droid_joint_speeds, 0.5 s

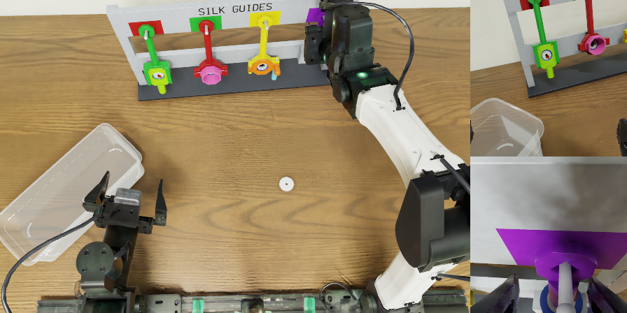R joints 12 108 83 -6 4 2, 551 -150 216, 85 10 -52, 11 -99 -2, 46. L joints -1 1 0 -6 7 10, 244 229 169, 98 -12 -13, -14 -98 -16, 94. Camera 43 39 904, 32 -1 -95, -2 -100 0

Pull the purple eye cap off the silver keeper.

[0.00, 0.00, -0.01, 0.02, -0.01, -0.01, 0.51, 0.00, 0.00, 0.00, 0.00, 0.00, 0.00, 0.01]
